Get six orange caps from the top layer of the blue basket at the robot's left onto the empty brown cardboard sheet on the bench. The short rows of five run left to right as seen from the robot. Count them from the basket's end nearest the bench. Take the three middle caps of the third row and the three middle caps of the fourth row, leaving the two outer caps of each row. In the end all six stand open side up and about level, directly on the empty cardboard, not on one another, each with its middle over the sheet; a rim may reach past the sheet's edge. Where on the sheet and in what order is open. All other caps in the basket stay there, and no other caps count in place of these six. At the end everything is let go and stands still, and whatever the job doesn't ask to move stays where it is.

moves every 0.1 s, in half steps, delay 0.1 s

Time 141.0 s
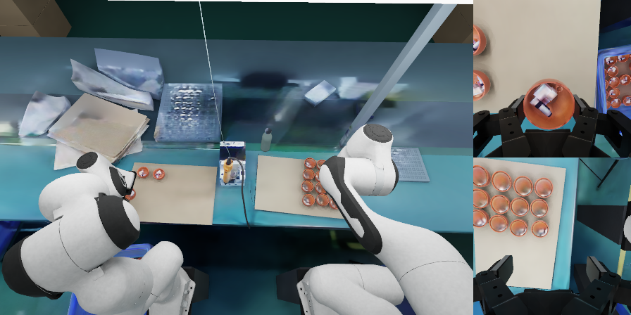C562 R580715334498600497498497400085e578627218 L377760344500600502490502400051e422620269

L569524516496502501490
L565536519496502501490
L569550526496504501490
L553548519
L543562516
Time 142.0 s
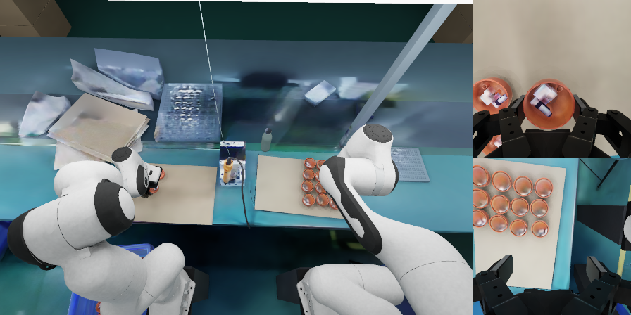C562 R580715334498600497498497400085e578627218 L396773354501600502485502401051e414624280

L503534493
L499530490
L496528486
L498530486
L500530486
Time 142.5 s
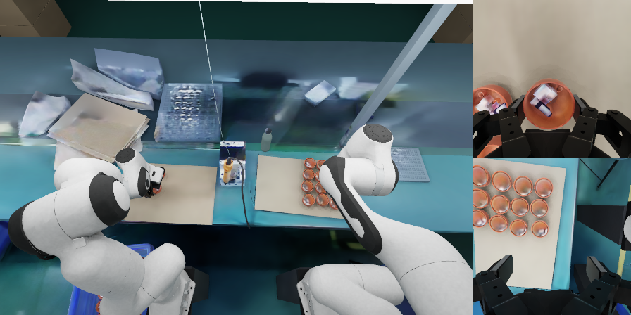C562 R580715334498600497498497400085e578627218 L396778355501600502485502401051e410627285

L500530486
L500528486
L500522486
L500516486
L498512486
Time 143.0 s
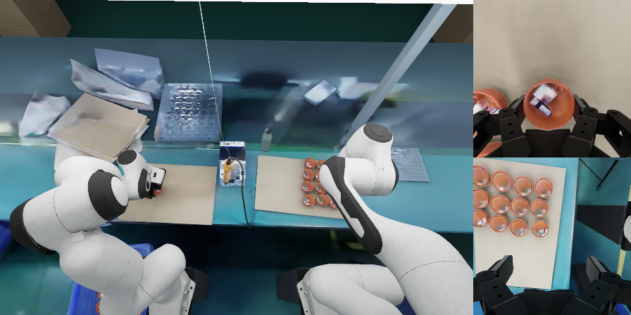C562 R580715334498600497498497400085e578627218 L397781355502600502485502401051e408628287

L498508486
L498508486
L500508488
L502506488
L503504492
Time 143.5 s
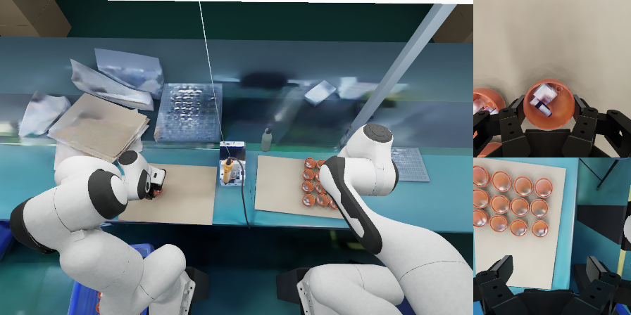C562 R580715334498600497498497400085e578627218 L396782355500600501486501401051e408629287

L501502492
L501502492
L501500496500502500521
L500500500500502500521
L500482498500502500521
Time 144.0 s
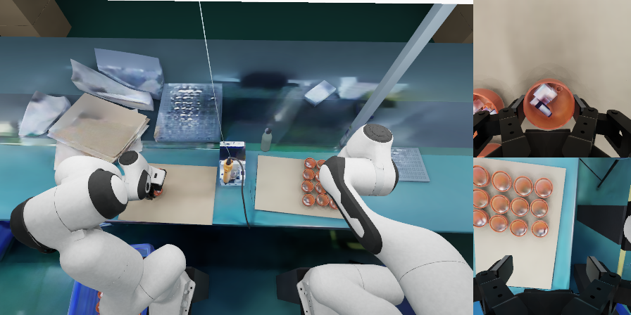C562 R580715334498600497498497400085e578627218 L396782354500600501486501401058e408629287

L498464498500502500514
L486428490500500500500
L475394479
L442374450500490502500
L418368421501484504500
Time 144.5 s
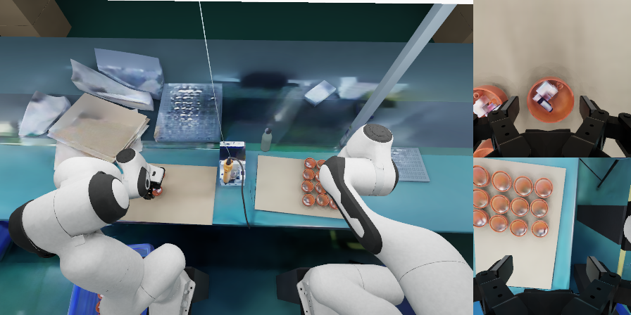C562 R580715334498600497498497400085e578627218 L394774355502600500488501401072e412626282

L432400425499486504500
L440430420499486504500
L449454425500484502500
L447468425500482498500
L455476438501486496500
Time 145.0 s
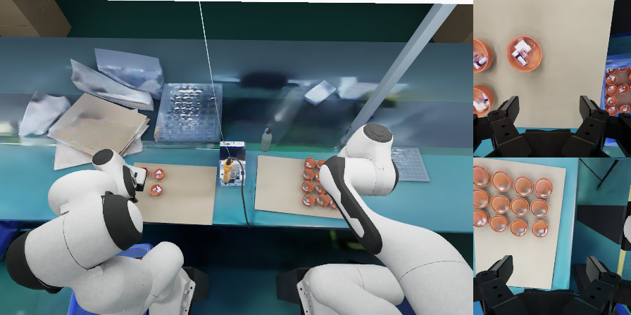C562 R580715334498600497498497400085e578627218 L381762342498600500500500400072e422620269

L448478437502484498500
L446478435502482498500
L441480430502480498500
L453480440502484498500
L452484436502482498500
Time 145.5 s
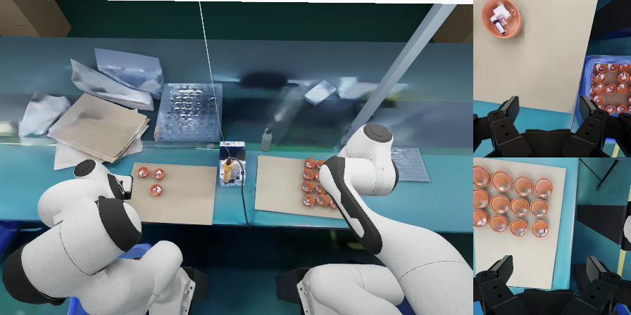C562 R580715334498600497498497400085e578627218 L370762332499600499513500401072e423620266

L450488435502480498500
L443490429502478498500
L453490440502482500500
L453496438502480500500
L450502436502480500500
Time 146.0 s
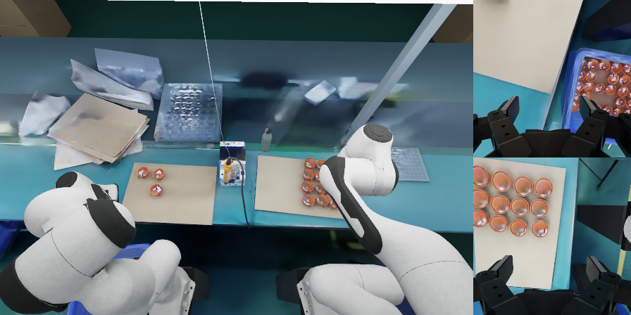C562 R580715334498600497498497400085e578627218 L360763321500600499527499404072e421620264

L444508431502476502500
L451508444502480502500
L451520442502480500500
L451530442502478500500
L446540437500474500500
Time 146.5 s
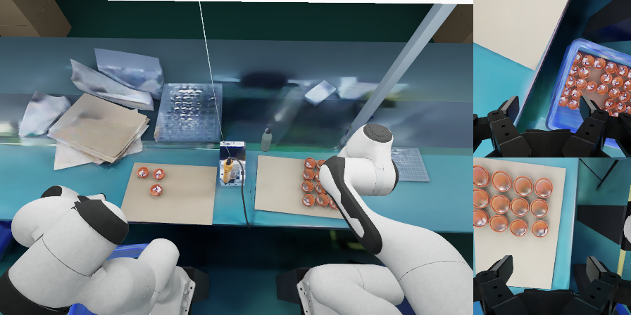C562 R580715334498600497498497400085e578627218 L352764310499600500541500409072e417620263

L456536448500478500500
L458544448500476498500
L458550449500474500500
L453558444500470500500
L461548455500476500500
